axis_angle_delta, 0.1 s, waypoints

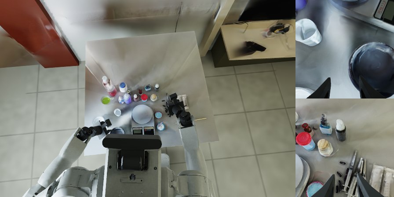R 469 -191 158, 68 31 -66, 42 -91 0, 31. L 310 203 73, 31 -53 -79, -87 -49 -1, 39. Camera 80 -46 1426, 31 0 -95, 2 -100 0

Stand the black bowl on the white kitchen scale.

right position: 0.0 0.1 0.0; rotation: -0.48 -0.70 -0.52 0.4; gripper: 3.0
left position: 0.1 -1.8 -2.9; rotation: 0.12 -0.71 0.70 0.7; gripper: 4.0
